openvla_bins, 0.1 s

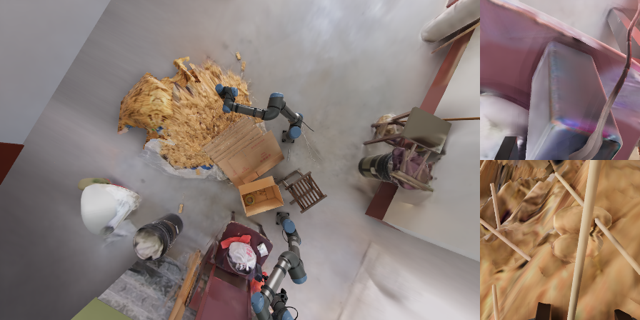R -91 -555 1539, 30 23 93, -54 84 -3, 32. L 171 911 1086, -30 5 95, -10 99 -9, 72. Camera 1701, 0 -4 -100

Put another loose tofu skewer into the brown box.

138 134 117 122 137 127 93 128 128 128 128 128 128 210
